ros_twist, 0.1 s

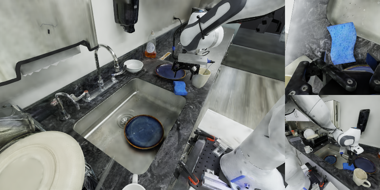R 413 -261 85, -1 0 -100, 91 41 0, 88. Camera 206 450 533, 43 -63 -65, -80 -60 5

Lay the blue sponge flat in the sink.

twist: {linear: {x: 0.005, y: 0.005, z: -0.083}, angular: {x: 0.00, y: 0.00, z: 0.00}}
gripper: {position: 0.087}
